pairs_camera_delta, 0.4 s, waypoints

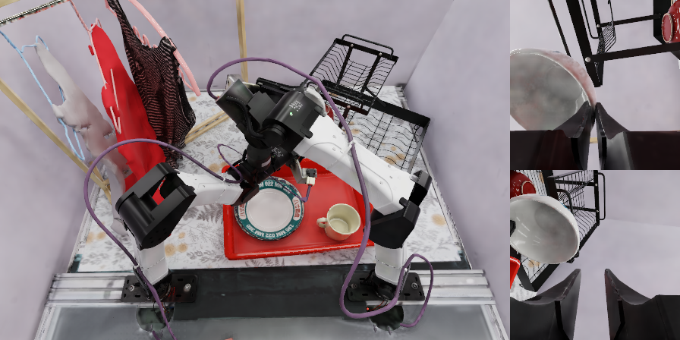R 95 -168 640, 28 -62 73, 19 -71 -68, 27. L 116 -124 793, 75 -58 33, -13 36 93, 5. Camera 850, -3 -52 -86

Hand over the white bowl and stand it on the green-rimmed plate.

R: position x=+74 y=+10 z=-4 rotation rx=+0.8 ry=-10.8 rz=+10.9 grip=+4 | L: position x=-19 y=+43 z=-16 rotation rx=-18.1 ry=-5.6 rz=+0.9 grip=-5
